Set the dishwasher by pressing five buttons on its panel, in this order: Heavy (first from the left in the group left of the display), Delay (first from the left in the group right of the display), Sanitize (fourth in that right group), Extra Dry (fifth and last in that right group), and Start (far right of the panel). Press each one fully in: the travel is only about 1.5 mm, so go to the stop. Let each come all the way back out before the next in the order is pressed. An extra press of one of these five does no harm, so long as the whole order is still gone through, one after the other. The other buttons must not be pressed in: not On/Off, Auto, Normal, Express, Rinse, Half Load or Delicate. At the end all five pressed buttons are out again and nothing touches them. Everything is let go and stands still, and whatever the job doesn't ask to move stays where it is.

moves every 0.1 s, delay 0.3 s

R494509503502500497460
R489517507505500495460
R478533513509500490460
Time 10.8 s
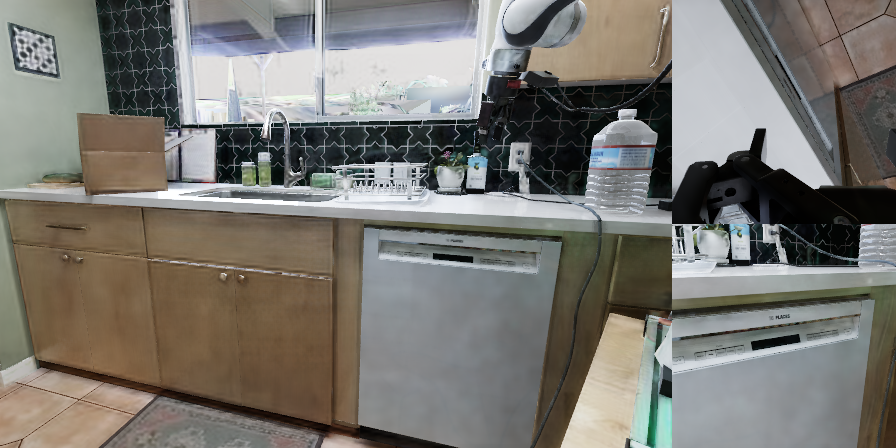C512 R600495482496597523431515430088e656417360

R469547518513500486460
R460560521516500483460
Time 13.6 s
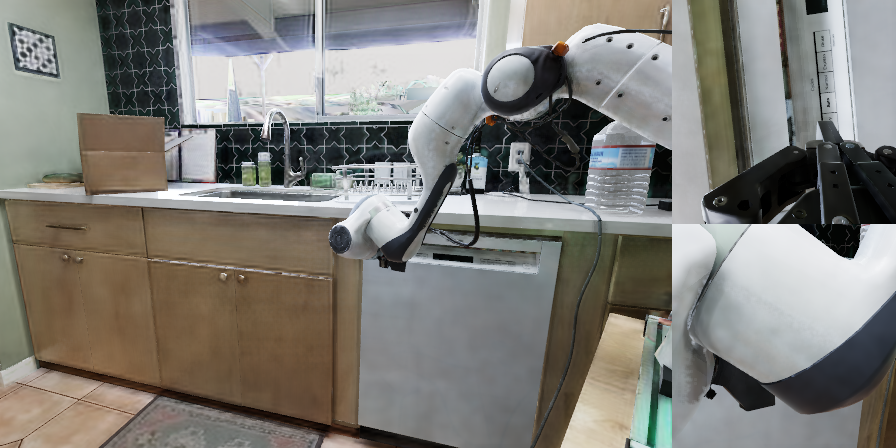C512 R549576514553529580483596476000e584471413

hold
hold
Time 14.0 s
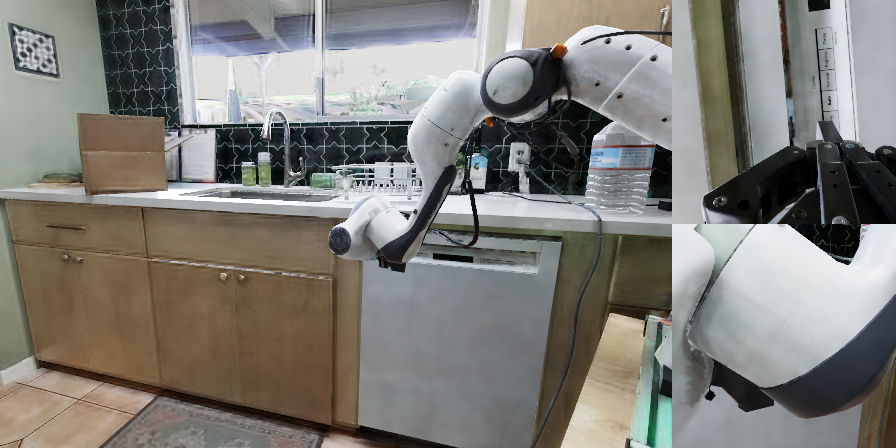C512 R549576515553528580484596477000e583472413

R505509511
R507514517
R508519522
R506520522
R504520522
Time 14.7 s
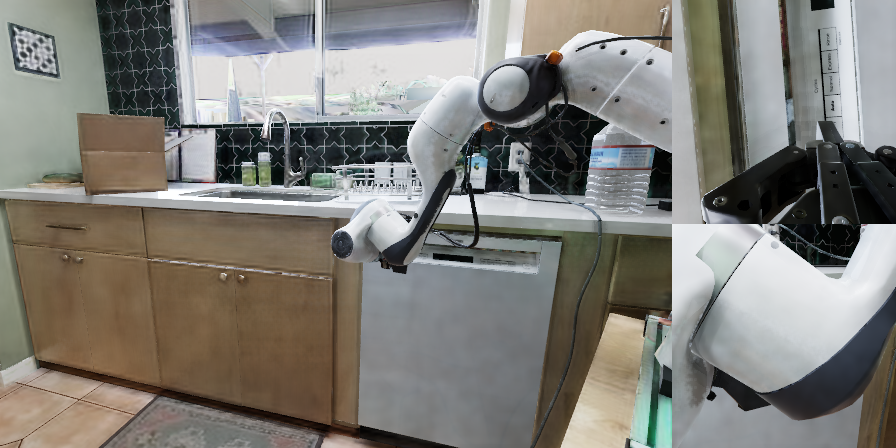C512 R551577518554526580485596478000e583474414

R499511513
R499510511
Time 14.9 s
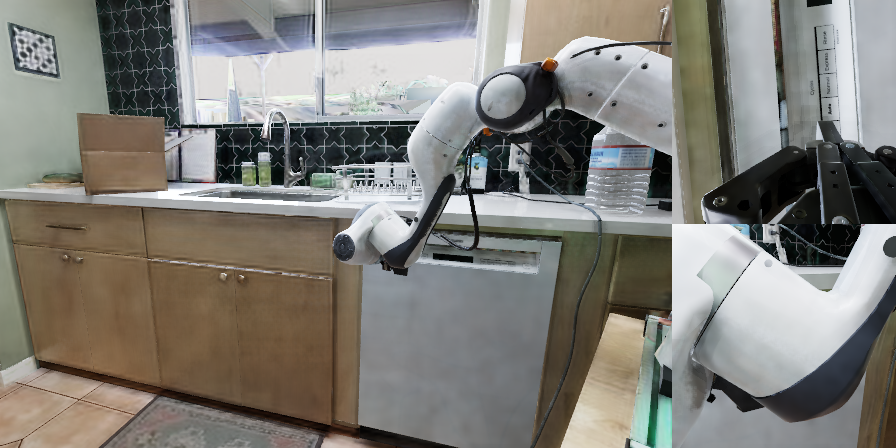C512 R552580521554526580486597478000e583477416

R500510510
R500510509
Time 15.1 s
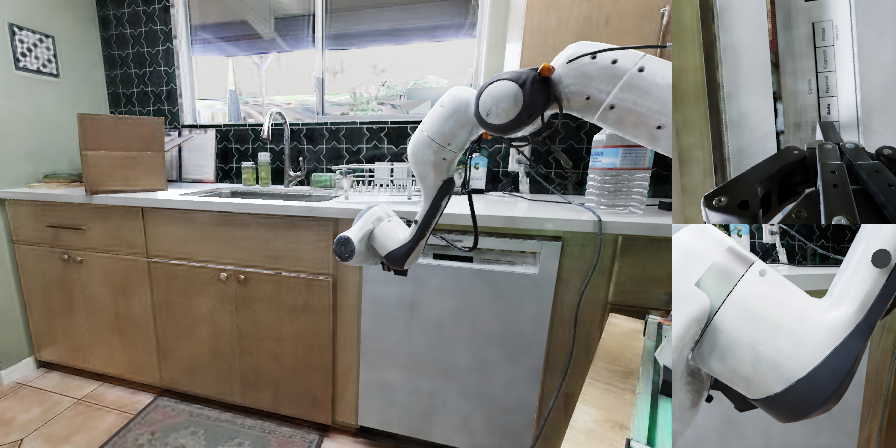C512 R553581523554526580486597478000e583478416

R501510510
R501510510498500502500
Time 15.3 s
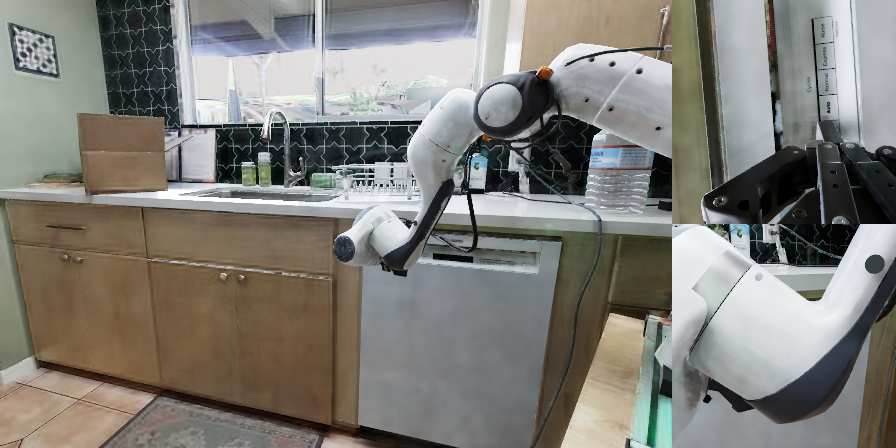C512 R553581524554526580486597478000e583479417

R500510509498500502500
R501509508498500502500
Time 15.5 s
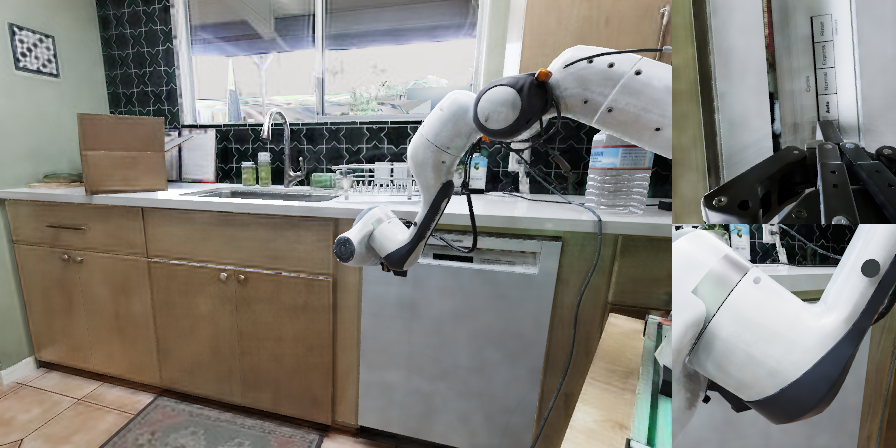C512 R553582525554526580486597478000e583480417

R501509508498500503500
R501509508498500503500
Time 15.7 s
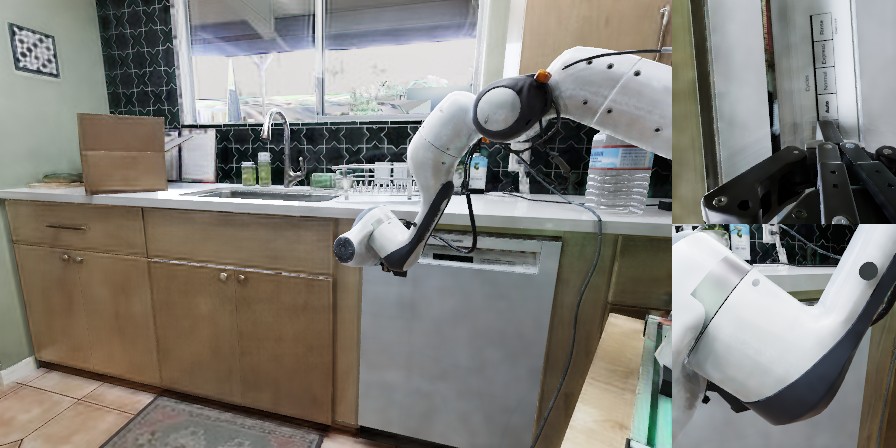C512 R553582525554526580486597478000e583481417

R501509508498500503500
R501509508498500503500
R501509508498500503500
R501509508498500503500
R496499491498500503500
R492488474498500503500
R505487468498500503500
R521486464498500502500
R555489461498501503500
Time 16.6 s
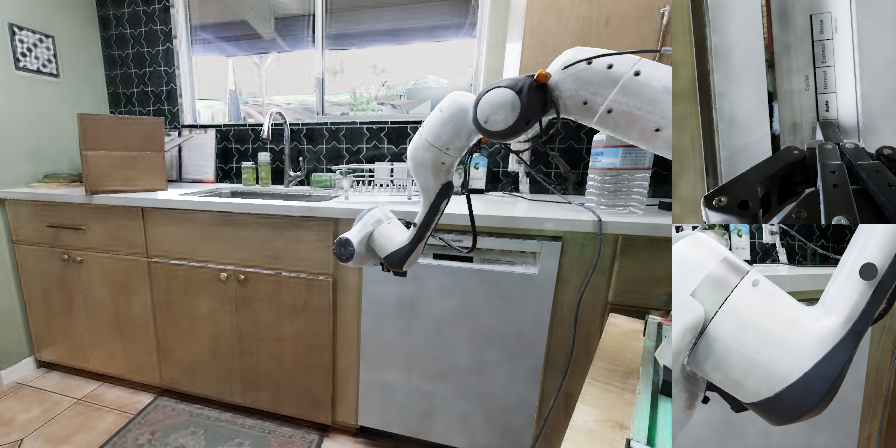C512 R552582525554526580486597478000e583480417

R582491460498502503500
R602493460499501503500
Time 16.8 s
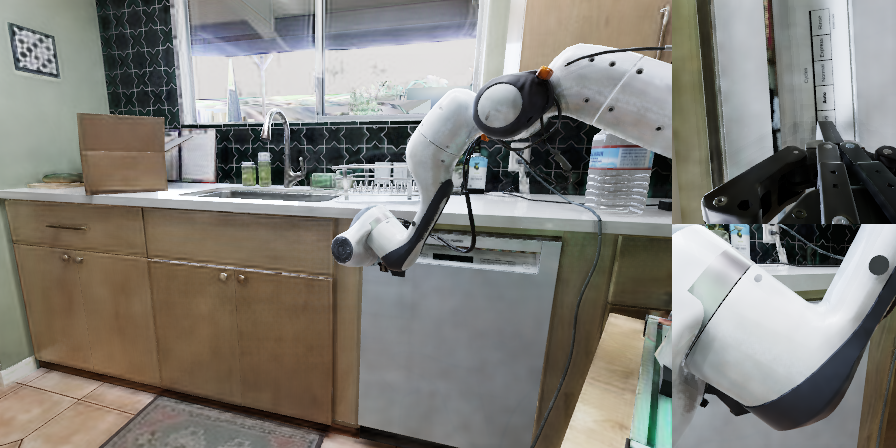C512 R551581522553526581486597478000e583478416

R611495458498500504500
R614497457497500505500
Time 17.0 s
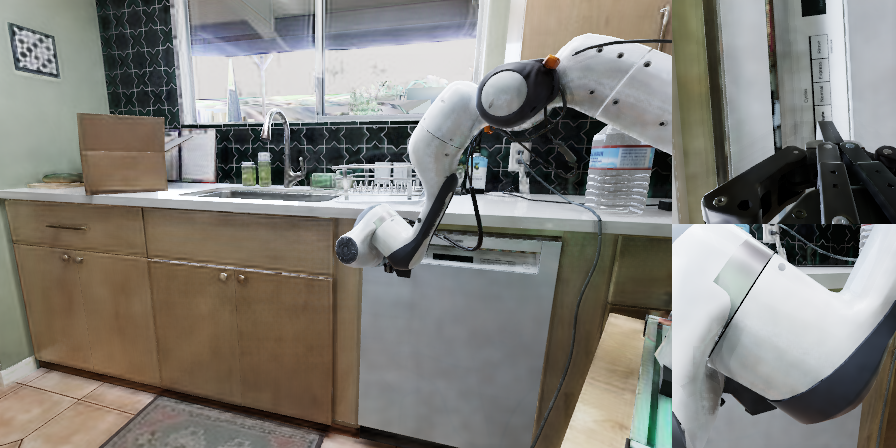C512 R556580518554526580487597478000e584473414

R614498456496500505500
R603499460496500506500
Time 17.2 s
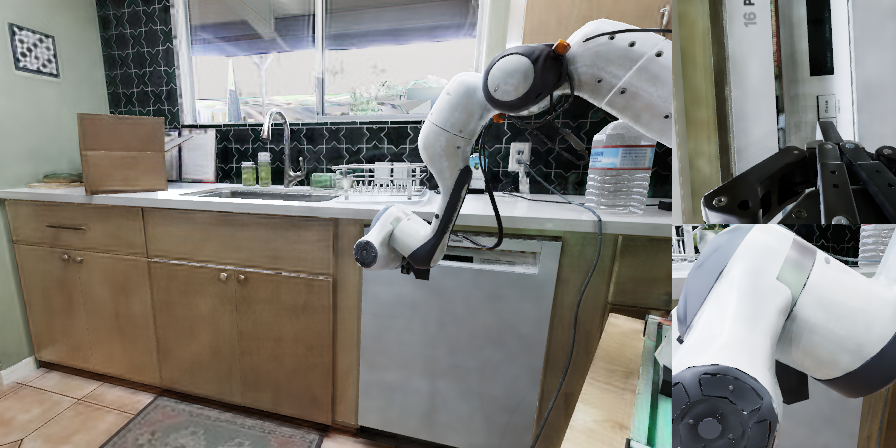C512 R570580515554523581488597480000e586467414

R592501464496500506500
R568502473496501506500
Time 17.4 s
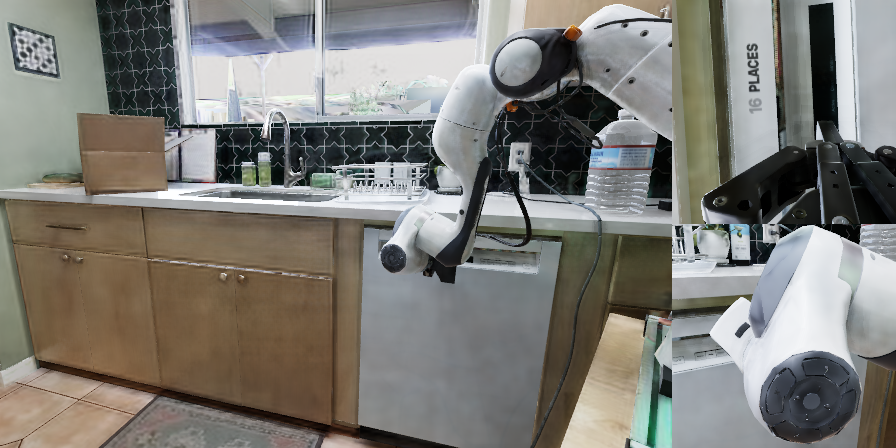C512 R586580511554523581489597480000e589461413

R549504480496501506500
R528505489497501506500
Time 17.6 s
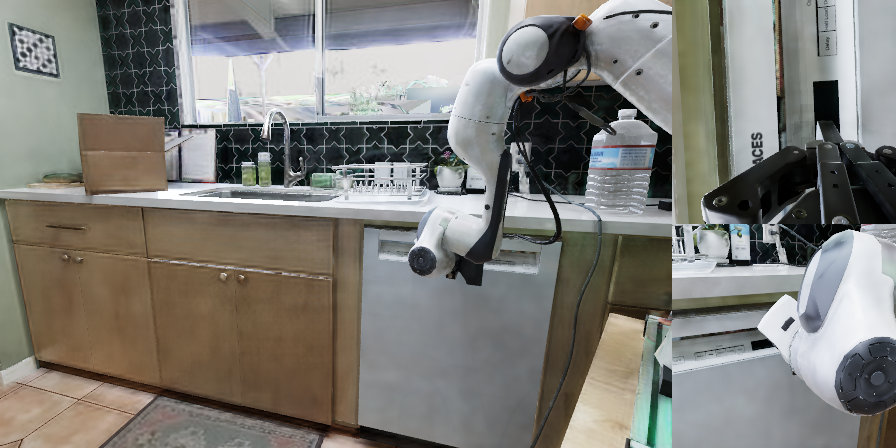C512 R601580508554523581489597480000e593456414

R516506495497501506500
R510507498497501506500
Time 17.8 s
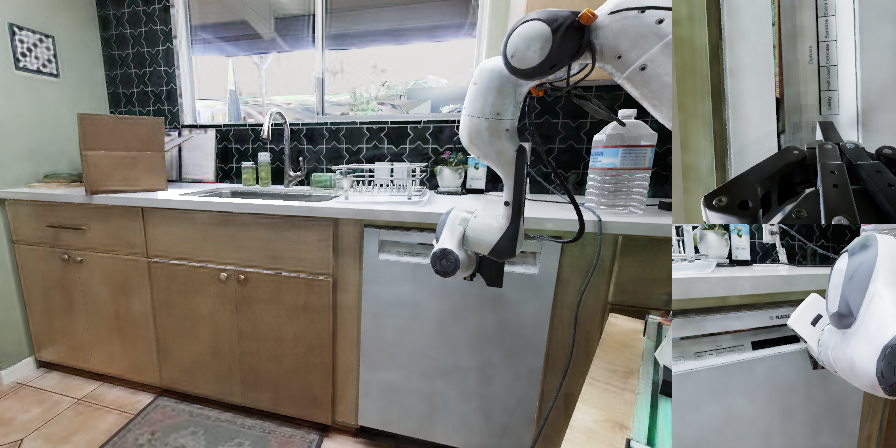C512 R611581506554523581489597479000e595454414

R509509499497501506500
R508510500498501506500
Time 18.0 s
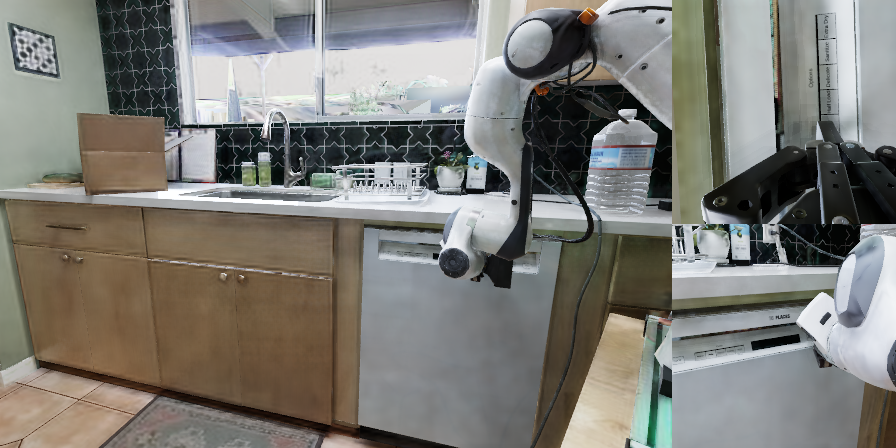C512 R615581506554524581489597479000e596453415

R508510501498501506500
R508511501498502505500
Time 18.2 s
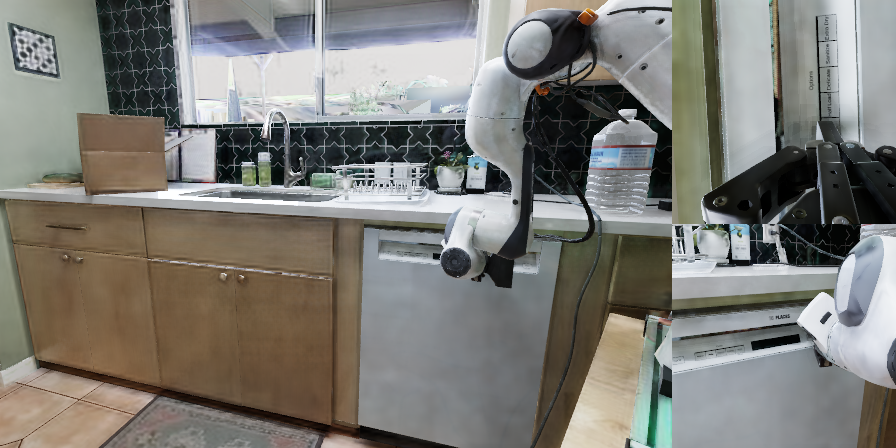C512 R616581506554524581489597478000e597453415

R508512501498502505500
R507513501498502505500
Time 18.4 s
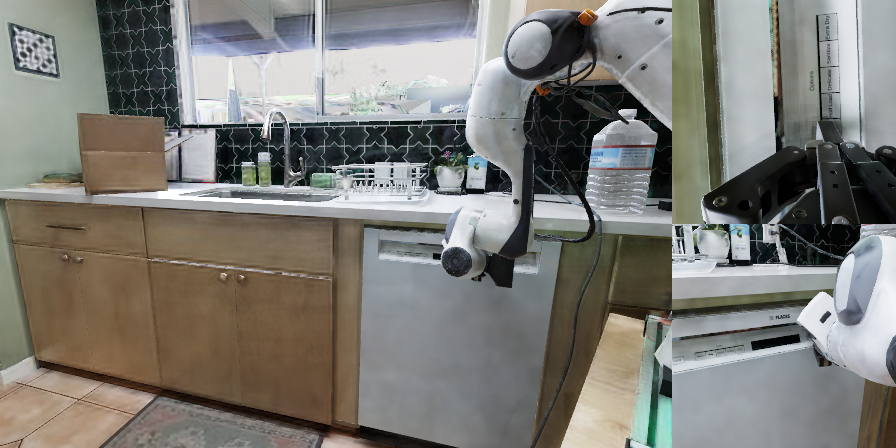C512 R616581507553524581489597478000e597453415

R508514502498502505500
R507513501498502505500
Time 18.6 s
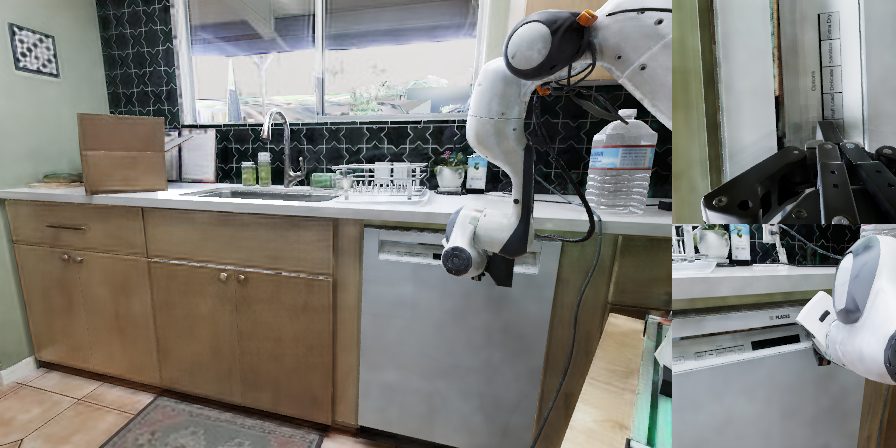C512 R616581508553525581488597478000e597453416

R507513501498502505500
R507513501498502505500
